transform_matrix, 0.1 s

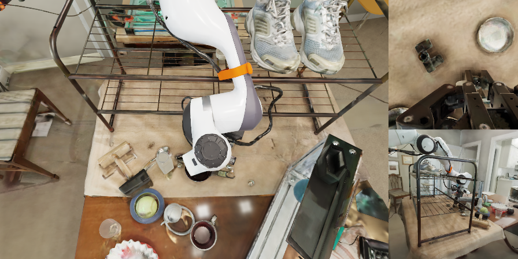R 643 145 18, -32 13 -94, 38 92 0, 17. Camera 908 65 739, -45 0 -89, 0 100 0
matrix: -0.868 0.381 -0.317 0.643 0.357 0.924 0.134 0.145 0.345 0.003 -0.939 0.018; gripper: 0.017

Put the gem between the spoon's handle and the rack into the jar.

matrix: -0.869 0.380 -0.319 0.647 0.357 0.925 0.130 0.135 0.344 0.000 -0.939 0.090; gripper: 0.000
